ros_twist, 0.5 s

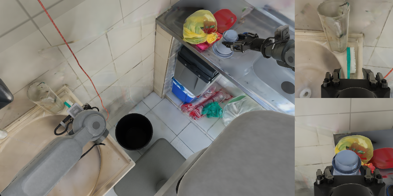R 291 -629 197, 80 -13 -58, -16 -99 0, 65. L 539 65 95, 64 6 -77, 8 -100 0, 56. Camera 142 28 871, 28 -27 -92, -70 -72 0

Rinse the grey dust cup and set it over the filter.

right_twist: {linear: {x: -0.014, y: -0.089, z: 0.007}, angular: {x: 0.00, y: -0.01, z: -0.26}}
right_gripper: {position: 0.024}
left_twist: {linear: {x: 0.000, y: 0.000, z: 0.000}, angular: {x: 0.00, y: 0.00, z: 0.00}}
left_gripper: {position: 0.056}
